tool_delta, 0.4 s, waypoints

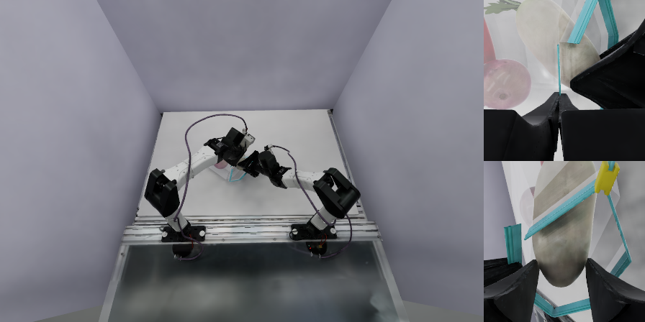R -13 844 458, -60 50 62, 53 83 -17, 46. L -49 804 463, 27 86 43, 76 8 -64, 1. Camera 951, -2 87 50, 100 2 0

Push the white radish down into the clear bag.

R495509518500512501490 L503501501498501500499
